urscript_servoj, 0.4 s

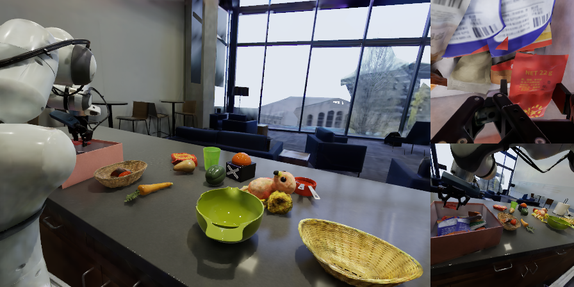R joints 36 42 14 -78 -2 138 40, 541 604 107, 12 30 -95, -12 95 29, 55. Camera -127 -444 382, 89 39 -23, 41 -91 4
servoj([0.6357, 0.7282, 0.2390, -1.3677, -0.0365, 2.4031, 0.7050])
rq_move(96)

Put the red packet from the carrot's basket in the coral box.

servoj([0.6834, 0.7864, 0.1948, -1.3519, -0.0799, 2.4752, 0.7536])
rq_move(99)
